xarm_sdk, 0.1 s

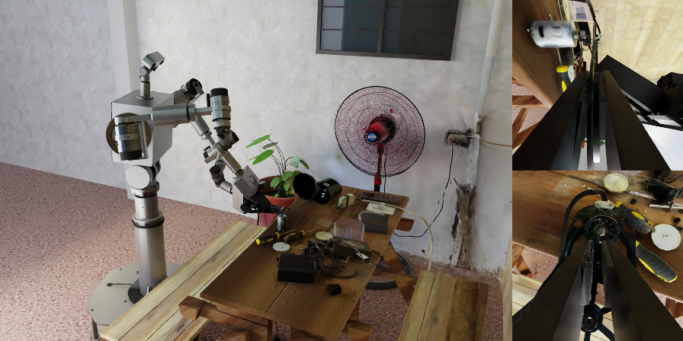R 471 -150 112, 63 -1 -78, -2 -100 0, 9. L 435 -114 95, 67 -74 0, 0 0 100, 6. Camera 617 -1835 875, -10 93 -34, 99 11 0
right.set_servo_cartesian([470.7, -150.4, 112.2, -180.0, -39.2, -1.0])
right.set_gripper_position(106)
left.set_servo_cartesian([435.2, -113.7, 95.4, 89.9, -0.1, 42.4])
left.set_gripper_position(76)

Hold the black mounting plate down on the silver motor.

right.set_gripper_position(256)
left.set_servo_cartesian([435.2, -113.6, 95.1, 90.0, 0.1, 42.4])
left.set_gripper_position(5)
